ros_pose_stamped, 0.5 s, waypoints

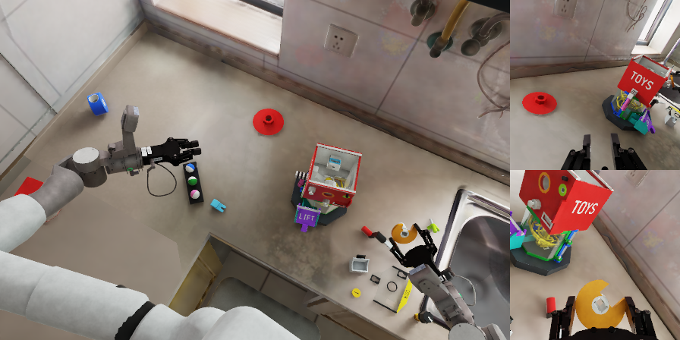R 458 -214 158, 69 65 -31, 70 -49 52, 61. L 400 369 208, 69 -70 -17, -62 -70 35, 24. Camera 99 26 1024, 36 19 -91, 47 -88 0
right_pose: {position: {x: 0.4583, y: -0.2140, z: 0.1576}, orientation: {x: -0.634, y: -0.504, z: -0.585, w: 0.051}}
right_gripper: {position: 0.0614}
left_pose: {position: {x: 0.3999, y: 0.3692, z: 0.2078}, orientation: {x: 0.749, y: -0.162, z: 0.538, w: 0.352}}
left_gripper: {position: 0.0243}

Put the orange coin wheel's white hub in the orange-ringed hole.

right_pose: {position: {x: 0.3924, y: -0.0851, z: 0.1690}, orientation: {x: -0.437, y: -0.418, z: -0.797, w: 0.015}}
right_gripper: {position: 0.0202}
left_pose: {position: {x: 0.4000, y: 0.3693, z: 0.2079}, orientation: {x: 0.749, y: -0.162, z: 0.537, w: 0.352}}
left_gripper: {position: 0.0247}
